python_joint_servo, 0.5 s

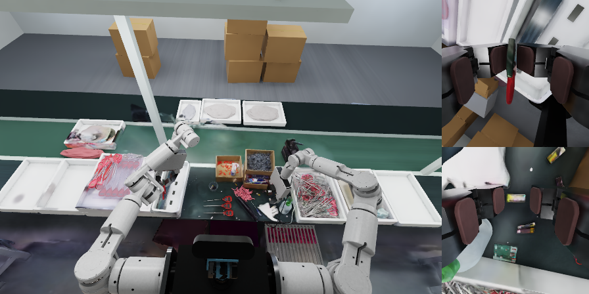R joints 1 61 143 65 -68 56 -76, 529 -339 45, -1 6 -100, 97 23 1, 47. L joints -161 -95 144 -58 -50 132 -75, 507 362 223, -24 33 -91, 35 -85 -40, 15. Camera -80 15 1358, 62 0 -78, 3 -100 2
right.servo_j([0.022, 1.072, 2.488, 1.142, -1.184, 0.985, -1.331])
right.gripper.move(0.047)
left.servo_j([-2.809, -1.654, 2.517, -1.010, -0.881, 2.310, -1.300])
left.gripper.move(0.015)

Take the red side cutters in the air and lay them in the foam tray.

right.servo_j([0.020, 1.074, 2.486, 1.144, -1.186, 0.985, -1.330])
left.servo_j([-2.782, -1.621, 2.527, -0.772, -0.687, 2.303, -1.101])
